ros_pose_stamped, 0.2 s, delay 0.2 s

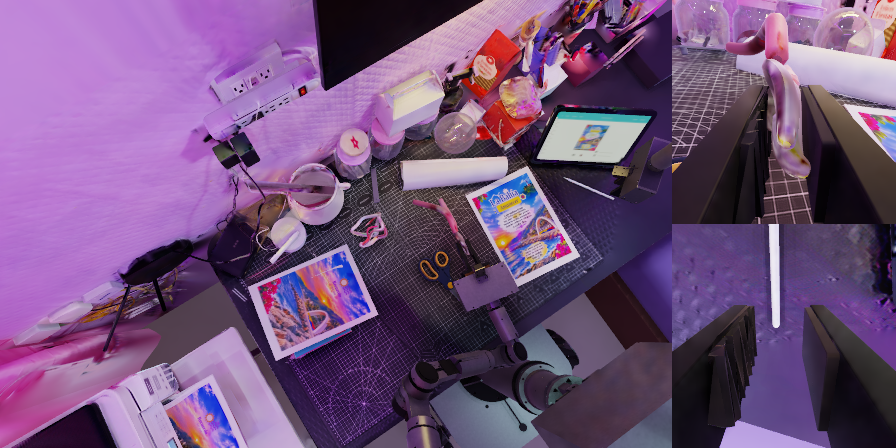R 248 -487 68, -14 -8 -99, 52 -86 0, 25. L 358 -30 62, 96 -22 -16, -20 -97 14, 15. Camera 423 332 1151, 16 -10 -98, -56 -83 -1
right_pose: {position: {x: 0.2476, y: -0.4873, z: 0.0680}, orientation: {x: 0.961, y: 0.267, z: -0.076, w: 0.021}}
right_gripper: {position: 0.0250}
left_pose: {position: {x: 0.3581, y: -0.0298, z: 0.0616}, orientation: {x: 0.760, y: -0.031, z: 0.639, w: 0.119}}
left_gripper: {position: 0.0146}

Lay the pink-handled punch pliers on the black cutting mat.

right_pose: {position: {x: 0.2477, y: -0.4872, z: 0.0681}, orientation: {x: 0.961, y: 0.267, z: -0.076, w: 0.021}}
right_gripper: {position: 0.0242}
left_pose: {position: {x: 0.3530, y: -0.0312, z: 0.0340}, orientation: {x: 0.760, y: -0.031, z: 0.639, w: 0.118}}
left_gripper: {position: 0.0004}
